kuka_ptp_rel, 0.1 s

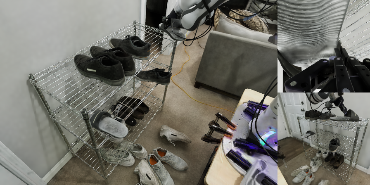R joints -25 25 2 -113 -17 179 36, 712 -280 238, 58 -26 -77, 60 77 20, 6. Camera 205 672 659, 43 -58 -69, -79 -62 2

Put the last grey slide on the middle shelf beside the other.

PTP_REL {A1 -0.50, A2 -3.36, A3 1.01, A4 -4.61, A5 0.33, A6 0.08, A7 0.00}
GRIP(0.0)
